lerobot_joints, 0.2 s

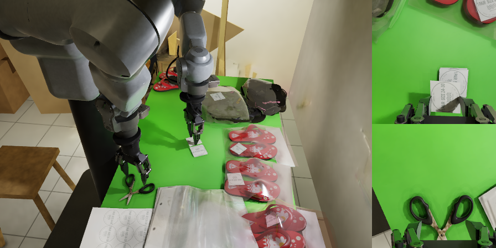R joints 38 55 -128 133 99 -27 35, 182 -186 47, 0 0 -100, 93 -36 0, 66. L joints 3 -63 62 -100 -151 -14 -81, 337 10 55, 0 0 -100, 49 -87 0, 43. Camera 417 -737 748, -11 76 -64, 99 14 0
{"right_j1.pos": 37.8, "right_j2.pos": 54.8, "right_j3.pos": -128.2, "right_j4.pos": 133.0, "right_j5.pos": 99.5, "right_j6.pos": -27.1, "right_j7.pos": 34.8, "right_grip.pos": 74, "left_j1.pos": 2.6, "left_j2.pos": -63.4, "left_j3.pos": 62.2, "left_j4.pos": -99.8, "left_j5.pos": -150.9, "left_j6.pos": -14.5, "left_j7.pos": -80.7, "left_grip.pos": 48}

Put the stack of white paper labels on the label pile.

{"right_j1.pos": 37.8, "right_j2.pos": 54.8, "right_j3.pos": -128.2, "right_j4.pos": 133.0, "right_j5.pos": 99.5, "right_j6.pos": -27.1, "right_j7.pos": 34.8, "right_grip.pos": 74, "left_j1.pos": 2.3, "left_j2.pos": -64.0, "left_j3.pos": 62.7, "left_j4.pos": -99.1, "left_j5.pos": -151.7, "left_j6.pos": -15.1, "left_j7.pos": -79.9, "left_grip.pos": 45}
